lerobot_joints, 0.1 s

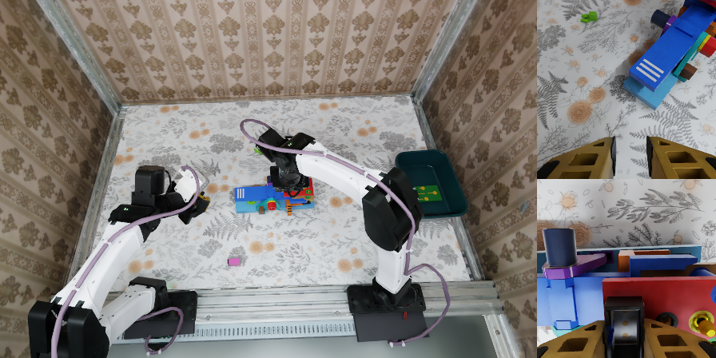R joints 40 109 89 -61 7 40, 306 -57 111, 19 0 -98, 2 -100 0, 21. L joints -13 58 36 -26 27 28, 261 179 150, 50 -56 -67, -74 -67 0, 21. Camera -138 -9 939, 49 1 -87, -3 -100 -2
{"right_j1.pos": 39.8, "right_j2.pos": 109.2, "right_j3.pos": 88.6, "right_j4.pos": -60.6, "right_j5.pos": 6.9, "right_j6.pos": 40.2, "right_grip.pos": 23, "left_j1.pos": -13.0, "left_j2.pos": 58.1, "left_j3.pos": 36.4, "left_j4.pos": -26.2, "left_j5.pos": 27.5, "left_j6.pos": 27.6, "left_grip.pos": 22}

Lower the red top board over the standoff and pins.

{"right_j1.pos": 39.8, "right_j2.pos": 109.1, "right_j3.pos": 88.5, "right_j4.pos": -60.5, "right_j5.pos": 7.1, "right_j6.pos": 40.2, "right_grip.pos": 18, "left_j1.pos": -13.0, "left_j2.pos": 58.1, "left_j3.pos": 36.4, "left_j4.pos": -26.2, "left_j5.pos": 27.5, "left_j6.pos": 27.6, "left_grip.pos": 21}
